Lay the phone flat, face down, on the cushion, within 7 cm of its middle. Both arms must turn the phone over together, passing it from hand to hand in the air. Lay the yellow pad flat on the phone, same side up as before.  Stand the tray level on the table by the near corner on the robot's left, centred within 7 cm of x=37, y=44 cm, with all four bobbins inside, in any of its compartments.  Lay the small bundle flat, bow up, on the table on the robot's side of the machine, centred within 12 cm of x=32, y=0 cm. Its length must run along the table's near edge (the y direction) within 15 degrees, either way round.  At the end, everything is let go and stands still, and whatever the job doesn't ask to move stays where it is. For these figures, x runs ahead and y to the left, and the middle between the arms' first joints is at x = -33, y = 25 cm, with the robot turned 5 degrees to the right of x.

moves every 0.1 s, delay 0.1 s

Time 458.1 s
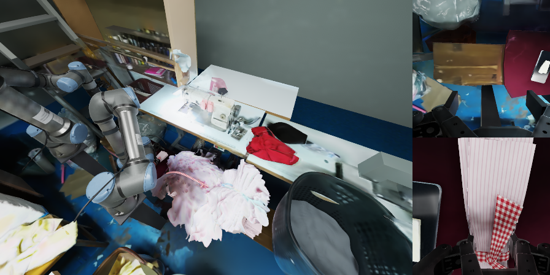C552 R393782399500600500585500447042 L311682461500600500588500452087

R500453503500497500490
R500446504500496500490
R500438505500496500490
R501438505500496500490
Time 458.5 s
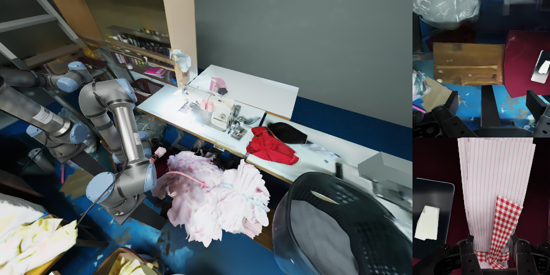C552 R393765400500600499586500450042 L311682461500600500588500452087

R502439506500495500490
R504442508501494500490
R509449513501489500490
R514456518500485500490
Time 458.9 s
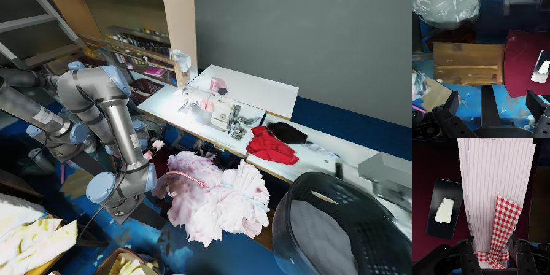C552 R394744402500600500590500456042 L311682461500600500588500452087

R518463523500481500490
R519466525500480500490
R520468526501479500490
R521467526500478500490
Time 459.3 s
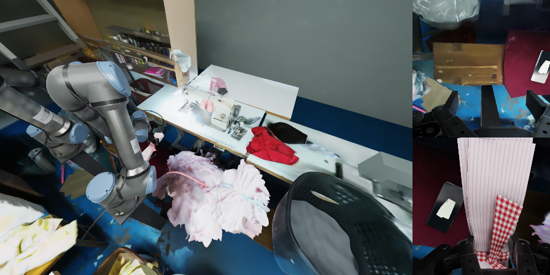C552 R401729411500600499598500482042 L311682461500600500588500452087

R521467526500478500490
R521467526500478501490
R521468526501479501490
R521467526501479501490
